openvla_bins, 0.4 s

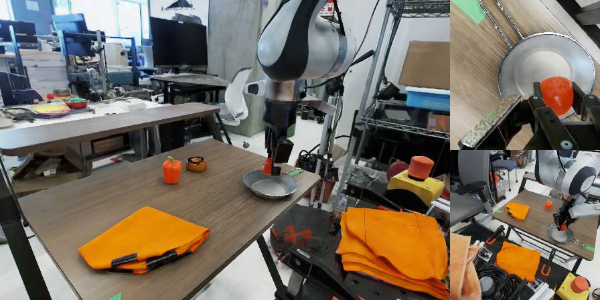R 120 43 628, -5 93 36, 7 36 -93, 37. Camera 331, 5 -93 -37

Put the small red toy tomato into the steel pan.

128 128 128 128 128 128 0
